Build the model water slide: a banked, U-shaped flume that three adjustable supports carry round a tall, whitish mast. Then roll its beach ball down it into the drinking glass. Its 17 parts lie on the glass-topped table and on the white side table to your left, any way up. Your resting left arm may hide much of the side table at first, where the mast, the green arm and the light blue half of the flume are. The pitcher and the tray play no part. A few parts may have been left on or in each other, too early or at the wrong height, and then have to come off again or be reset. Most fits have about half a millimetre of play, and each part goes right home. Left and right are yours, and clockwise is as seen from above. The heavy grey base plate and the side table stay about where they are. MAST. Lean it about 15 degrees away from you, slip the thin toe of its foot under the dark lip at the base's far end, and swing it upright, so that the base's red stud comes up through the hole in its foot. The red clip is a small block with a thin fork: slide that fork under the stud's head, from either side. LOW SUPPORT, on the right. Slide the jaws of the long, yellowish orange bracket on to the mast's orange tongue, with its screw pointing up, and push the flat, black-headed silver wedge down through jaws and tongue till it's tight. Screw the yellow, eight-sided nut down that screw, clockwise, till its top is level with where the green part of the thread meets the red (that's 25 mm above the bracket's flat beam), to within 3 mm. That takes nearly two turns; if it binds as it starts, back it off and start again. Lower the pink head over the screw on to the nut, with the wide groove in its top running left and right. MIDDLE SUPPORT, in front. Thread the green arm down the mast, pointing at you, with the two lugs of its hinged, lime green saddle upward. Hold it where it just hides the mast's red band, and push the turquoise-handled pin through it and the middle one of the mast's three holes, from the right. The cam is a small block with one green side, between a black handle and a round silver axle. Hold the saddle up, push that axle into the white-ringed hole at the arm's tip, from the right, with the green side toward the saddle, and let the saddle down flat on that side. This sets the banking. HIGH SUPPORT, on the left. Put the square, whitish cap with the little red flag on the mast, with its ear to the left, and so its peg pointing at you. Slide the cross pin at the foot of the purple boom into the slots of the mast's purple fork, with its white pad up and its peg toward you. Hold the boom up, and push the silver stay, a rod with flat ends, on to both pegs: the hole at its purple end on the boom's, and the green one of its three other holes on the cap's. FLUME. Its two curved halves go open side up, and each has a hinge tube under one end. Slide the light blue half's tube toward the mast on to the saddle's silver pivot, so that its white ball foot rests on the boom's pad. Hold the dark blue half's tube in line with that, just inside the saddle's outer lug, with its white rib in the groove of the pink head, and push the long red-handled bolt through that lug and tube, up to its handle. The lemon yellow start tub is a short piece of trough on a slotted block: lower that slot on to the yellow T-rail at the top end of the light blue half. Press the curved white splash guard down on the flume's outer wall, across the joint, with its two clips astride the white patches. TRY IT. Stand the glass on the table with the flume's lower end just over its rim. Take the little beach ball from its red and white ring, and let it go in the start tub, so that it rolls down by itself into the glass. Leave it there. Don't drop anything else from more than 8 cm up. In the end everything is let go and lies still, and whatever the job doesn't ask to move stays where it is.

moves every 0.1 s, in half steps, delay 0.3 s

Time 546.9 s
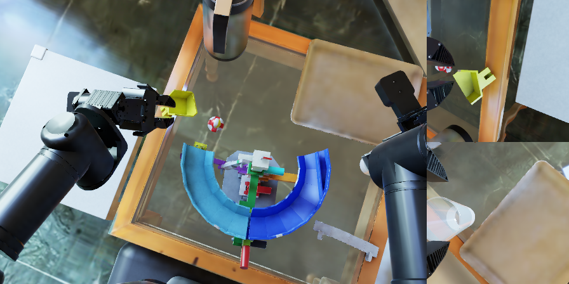C578 R587738294497600504590501544077e564650219 L474750319542589519511475596020e415655239

R512524494
R504524498
R500522500
R503518501
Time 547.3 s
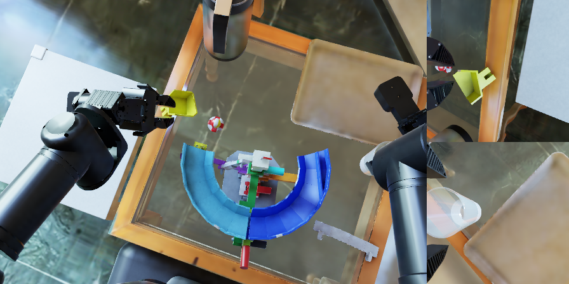C578 R590743292500600501588500547082e566648221 L474750319542589519511475596020e415655239

R502514499e512492510
R501512502e512492510
R516510496
R515512494
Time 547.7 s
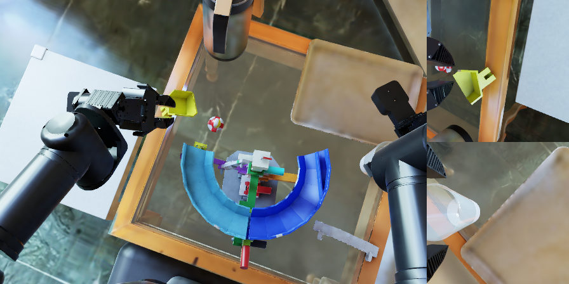C578 R589748292499600501588501547082e565648223 L474750319542589519511475596020e415655239

R509510495
R503504501499500498460
R499500503499500498460
R501498502500500500460
